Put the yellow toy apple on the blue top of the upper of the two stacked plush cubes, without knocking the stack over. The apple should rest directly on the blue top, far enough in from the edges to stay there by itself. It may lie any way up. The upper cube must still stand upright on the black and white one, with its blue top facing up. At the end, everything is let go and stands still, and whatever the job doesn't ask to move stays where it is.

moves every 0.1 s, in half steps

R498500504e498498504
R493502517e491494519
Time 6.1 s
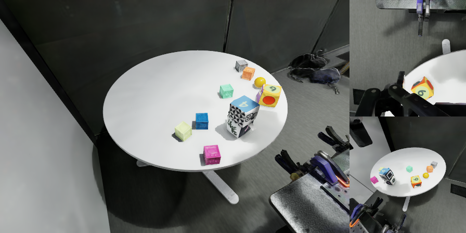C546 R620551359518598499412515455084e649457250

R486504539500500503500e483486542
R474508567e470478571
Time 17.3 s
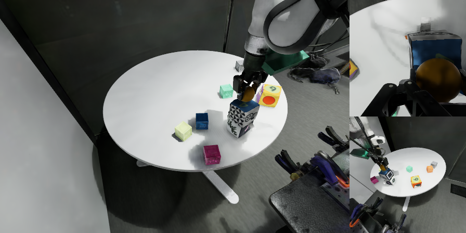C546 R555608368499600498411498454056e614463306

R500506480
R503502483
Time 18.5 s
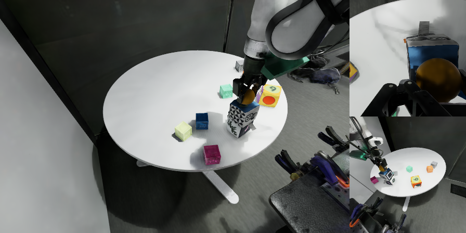C546 R555609366500600500411500454056e614463305

hold
hold
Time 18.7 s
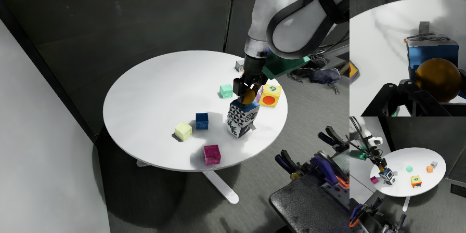C546 R555608366500600500411500454056e614463305

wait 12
R497508502
R495516503
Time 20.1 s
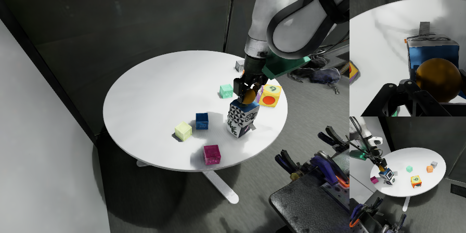C546 R555609366500600500411500454056e614463305

R495516503500500500529
R493512505500500500529
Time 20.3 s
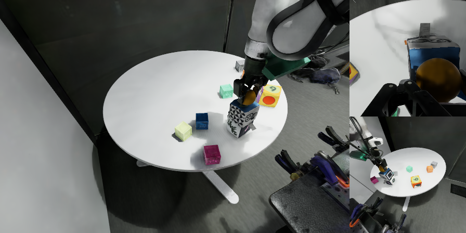C546 R555610365501600499411500454060e614463305

R492508506501500502529
R491506509501500502521
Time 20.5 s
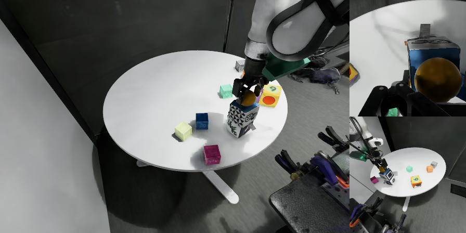C546 R555610365501600499411500454077e614463305

R491504509501500502512
R491504509
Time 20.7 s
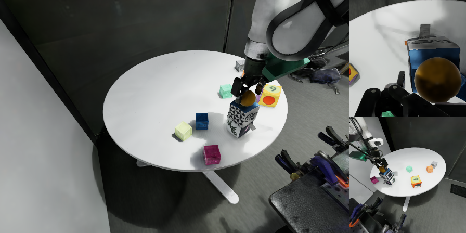C546 R555610365501600499411500454084e614463305

R491504509
R493504507
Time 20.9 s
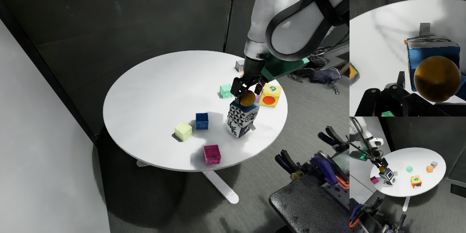C546 R555610366501600499411500454084e613463306

R493504505
R495504503
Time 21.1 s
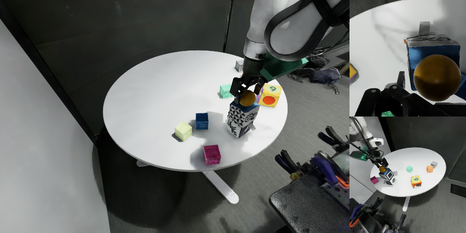C546 R555610366501600499411500455084e613463306

hold
hold
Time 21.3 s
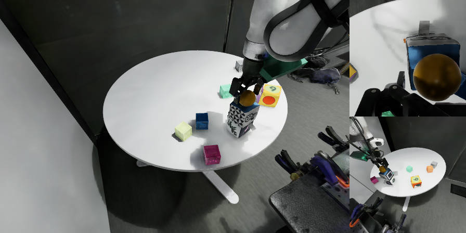C546 R554611366500600499411500455084e613464306

hold
R500480500
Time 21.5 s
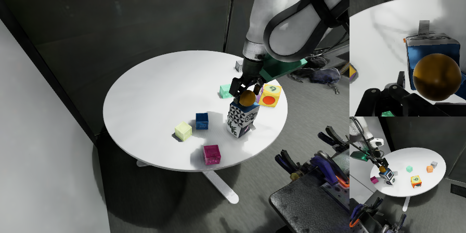C546 R554611366500600500411500455084e613464306

R502460499
R502426499
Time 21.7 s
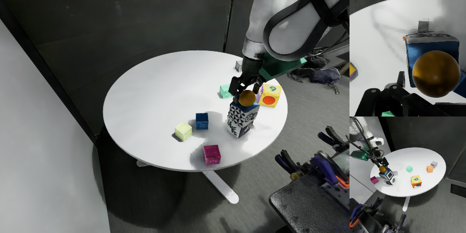C546 R553609367500600500411500455084e613463306

R505396494
R509382489
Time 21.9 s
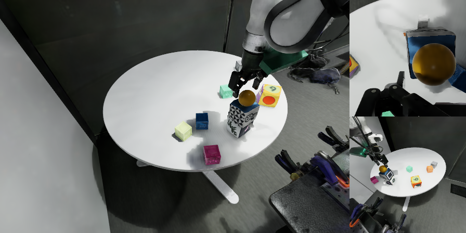C546 R553604369500600501411500455084e615462303

R510378483
R511410477
